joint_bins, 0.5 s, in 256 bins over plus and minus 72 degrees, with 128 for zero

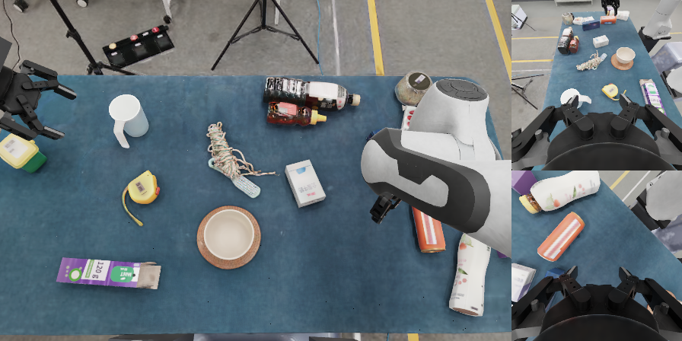R joints -19 -1 14 -147 -3 129 89, 370 -292 118, -28 -1 -96, -65 74 18, 85. L joints 4 13 29 -112 -38 96 93, 494 395 247, -2 -64 -77, -100 2 1, 84. Camera 160 0 844, 36 1 -93, 5 -100 1

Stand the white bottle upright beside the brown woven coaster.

121 128 120 128 127 129 140 255 128 128 128 128 128 128 128 255
